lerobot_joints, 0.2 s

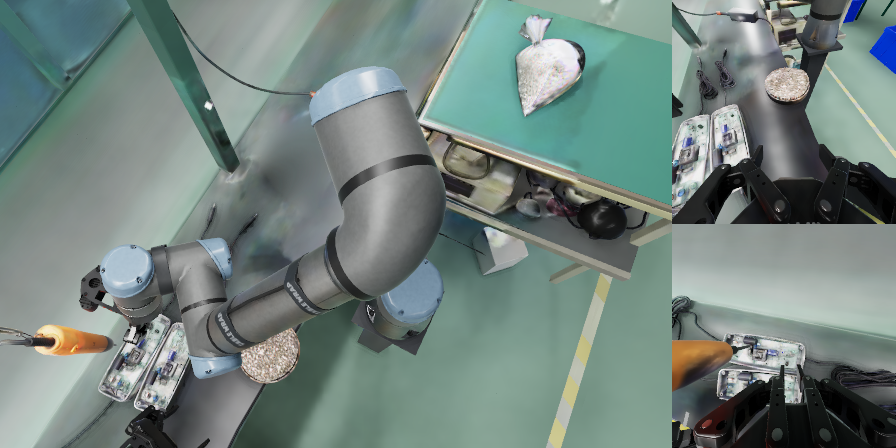R joints -45 -99 -124 -32 93 32, 453 -22 90, 15 22 -96, 24 -95 -18, 22. L joints -74 -73 -145 -72 61 126, 264 106 84, -15 -55 -82, -96 27 0, 87. Camera 49 -90 1073, 15 -29 -95, -89 -46 0
{"right_j1.pos": -44.7, "right_j2.pos": -99.0, "right_j3.pos": -124.1, "right_j4.pos": -31.5, "right_j5.pos": 92.9, "right_j6.pos": 32.2, "right_grip.pos": 25, "left_j1.pos": -73.7, "left_j2.pos": -72.6, "left_j3.pos": -144.8, "left_j4.pos": -72.4, "left_j5.pos": 60.7, "left_j6.pos": 126.4, "left_grip.pos": 99}

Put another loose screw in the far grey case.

{"right_j1.pos": -44.7, "right_j2.pos": -98.7, "right_j3.pos": -124.0, "right_j4.pos": -32.3, "right_j5.pos": 92.9, "right_j6.pos": 32.4, "right_grip.pos": 25, "left_j1.pos": -73.7, "left_j2.pos": -72.6, "left_j3.pos": -144.8, "left_j4.pos": -72.4, "left_j5.pos": 60.7, "left_j6.pos": 126.4, "left_grip.pos": 99}
